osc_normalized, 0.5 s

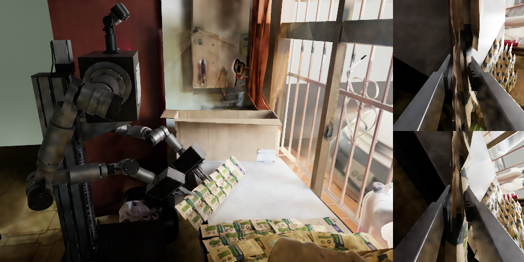R 288 -162 72, 83 11 -55, 54 -45 71, 13. L 372 -62 71, 61 -42 -67, 52 -43 74, 17. Camera 167 -1147 717, 13 93 -34, 99 -14 0

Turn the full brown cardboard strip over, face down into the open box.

[0.000, 0.000, 0.000, 0.000, 0.000, 0.000, 0.87, -0.002, 0.002, -0.004, 0.000, 0.004, 0.003, 0.81]
